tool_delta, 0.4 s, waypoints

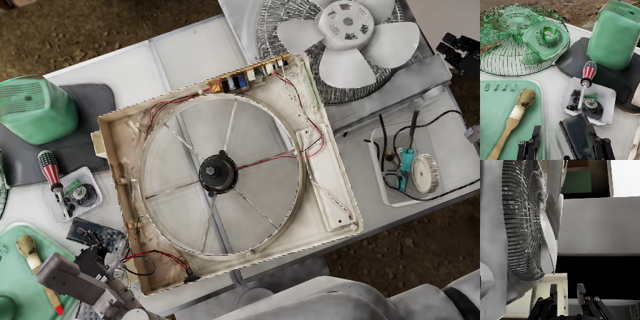R 405 854 411, -79 9 60, -5 -100 9, 25. L -317 903 21, -66 52 55, 62 -4 78, 58. Camera 1017, 0 98 21, 100 0 0

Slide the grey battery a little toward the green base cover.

R500500500500500500501 L504476494472510516501
